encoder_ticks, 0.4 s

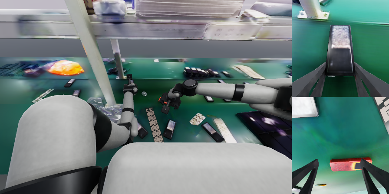R joints -54 46 -72 -108 -43 -2 -70, 467 -104 61, 16 -8 -98, 48 88 1, 80. L joints -7 -12 7 -84 -9 38 2, 697 188 32, 82 8 -57, 10 -99 0, 52. Torso joints 600. Base. Camera 65 59 566, 69 0 -72, 0 -100 1
1438,2576,1229,819,1554,2024,1252,80,1964,1916,2125,1088,1946,2486,2065,52,600,0,0,2048

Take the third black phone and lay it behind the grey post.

1468,2705,1136,661,1575,2037,1280,82,1964,1916,2125,1088,1946,2486,2065,34,600,0,0,2048
